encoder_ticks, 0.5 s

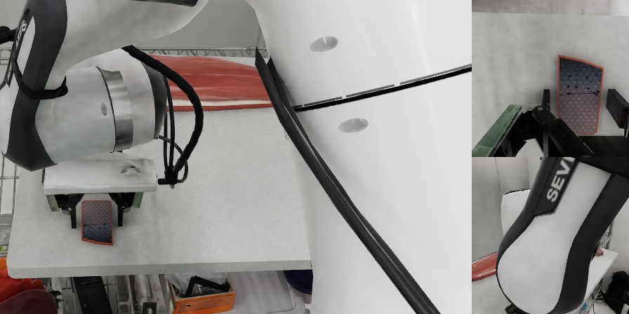R joints 25 41 -4 -116 4 156 15, 547 210 36, 0 -1 -100, -4 100 -1, 61. Camera -126 180 744, 74 -18 -64, -13 -98 13
2336,2509,2003,729,2098,3828,2220,61

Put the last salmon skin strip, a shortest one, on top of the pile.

2335,2503,2004,723,2099,3826,2219,61
